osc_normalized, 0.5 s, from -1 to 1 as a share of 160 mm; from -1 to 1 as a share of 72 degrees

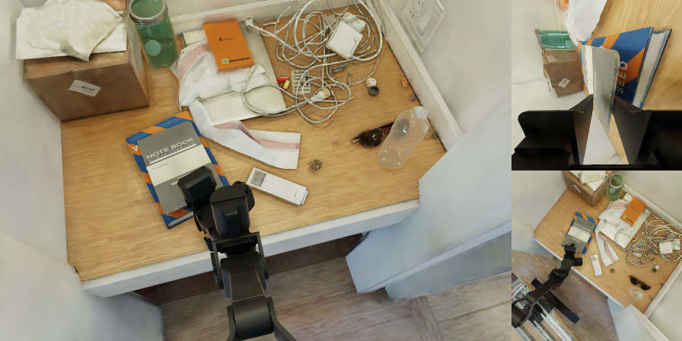R 443 87 71, 78 43 -46, -45 -13 -89, 24. Camera 148 7 775, 42 -7 -91, -17 -99 0

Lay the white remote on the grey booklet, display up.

[-0.177, -0.049, -0.074, -0.018, 0.067, -0.003, 0.35]
